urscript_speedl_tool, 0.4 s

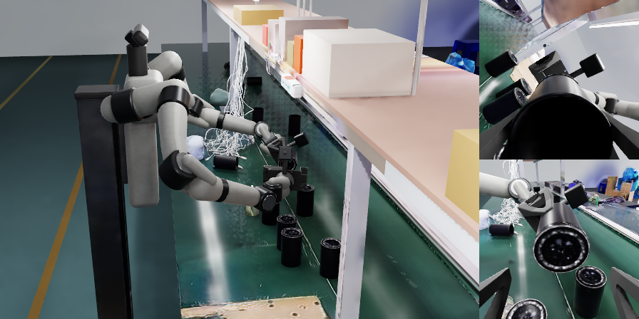R 149 656 1699, 14 0 99, 99 0 -14, 89. L 162 653 1810, 19 -16 -97, -49 -87 5, 62. Camera 863, 0 34 94, 100 0 0

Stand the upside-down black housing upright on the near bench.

speedl(in_tool([0.001, 0.001, 0.113, 0.00, 0.00, 0.00]), a=5) # right
rq_move(0) # right
speedl(in_tool([0.000, 0.000, 0.000, 0.00, 0.00, 0.00]), a=5) # left
rq_move(152) # left
